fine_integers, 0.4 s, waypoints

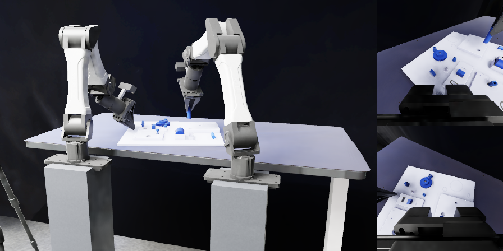R 430 15 102, 54 34 -77, 53 -85 0, 13. L 393 248 18, 69 -46 -55, -57 -82 -4, 1. Camera -881 -338 343, 94 25 -22, 26 -97 0
43005,1482,10173,-26883,-7645,-9589,1309,39301,24827,1812,24405,-7912,13256,85

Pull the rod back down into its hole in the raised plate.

43046,938,7742,-27059,-7516,-9320,0,37823,24766,-783,24929,-7707,12172,100
